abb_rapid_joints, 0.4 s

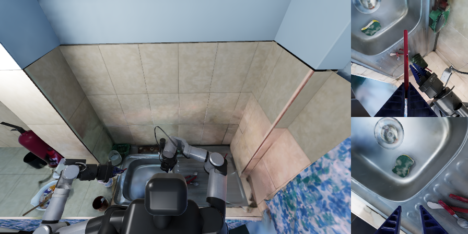R joints -94 -37 60 -91 -96 94 -52, 343 -2 149, -4 15 -99, 62 -77 -14, 27. L joints 20 76 42 -109 132 81 17, 300 292 248, 31 -72 -62, 81 -14 57, 6. Camera -111 -69 1156, 70 1 -71, 0 -100 -2
T_ROB_R: MoveAbsJ [-94.2,-37.4,60.3,-91.5,-95.8,93.8,-52.2], vmax, fine, tool0;
T_ROB_R: g_MoveTo 26.6;
T_ROB_L: MoveAbsJ [19.7,75.9,42.3,-108.9,131.8,80.6,17.1], vmax, fine, tool0;
T_ROB_L: g_MoveTo 6.3;

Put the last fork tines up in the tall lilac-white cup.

T_ROB_R: MoveAbsJ [-87.2,-48.4,64.0,-108.3,-90.0,93.7,-78.1], vmax, fine, tool0;
T_ROB_R: g_MoveTo 26.7;
T_ROB_L: MoveAbsJ [25.8,88.4,48.6,-90.3,133.0,89.3,-1.0], vmax, fine, tool0;
T_ROB_L: g_MoveTo 0.0;
